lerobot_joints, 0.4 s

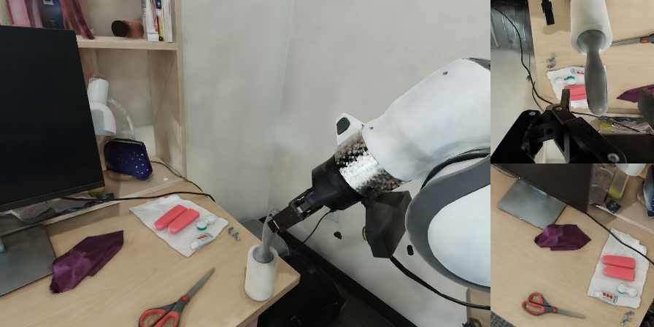R joints -8 -2 2 -166 1 201 1, 480 -47 231, 58 -6 -81, 11 99 1, 70. Camera 326 320 527, 51 -74 -44, -80 -59 7
{"j1.pos": -7.5, "j2.pos": -1.9, "j3.pos": 2.3, "j4.pos": -166.4, "j5.pos": 1.3, "j6.pos": 200.8, "j7.pos": 1.2, "grip.pos": 79}

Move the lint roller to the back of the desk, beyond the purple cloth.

{"j1.pos": -7.8, "j2.pos": 11.7, "j3.pos": 2.0, "j4.pos": -159.8, "j5.pos": 0.6, "j6.pos": 208.5, "j7.pos": 0.6, "grip.pos": 78}
